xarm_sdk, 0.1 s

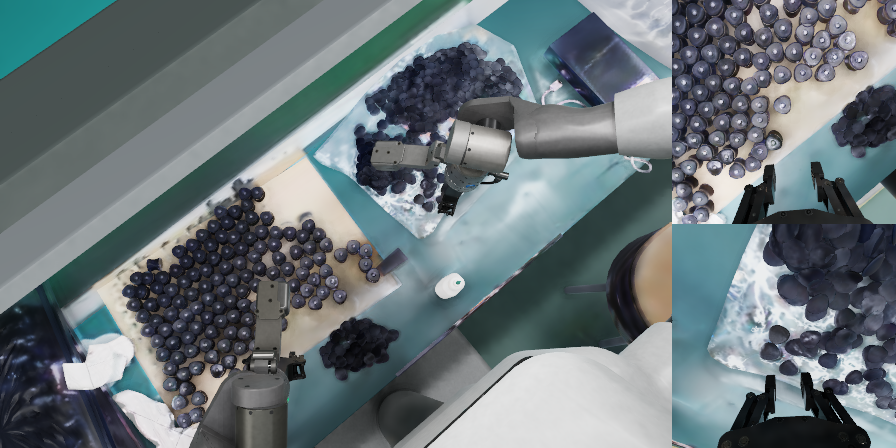R 290 -278 24, 0 0 -100, 61 -79 0, 24. L 255 108 100, 20 -17 -97, -65 -76 0, 35. Camera 193 45 1054, 17 -14 -98, -64 -77 0
right.set_servo_cartesian([290.0, -277.8, 23.6, 179.9, 0.1, 37.7])
right.set_gripper_position(286)
left.set_servo_cartesian([255.5, 107.6, 100.2, -179.8, -15.1, -40.6])
left.set_gripper_position(409)

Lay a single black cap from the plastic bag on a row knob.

right.set_servo_cartesian([290.8, -279.4, 17.7, 179.9, 0.0, 37.6])
right.set_gripper_position(298)
left.set_servo_cartesian([255.5, 107.6, 100.2, -179.8, -15.2, -40.5])
left.set_gripper_position(389)
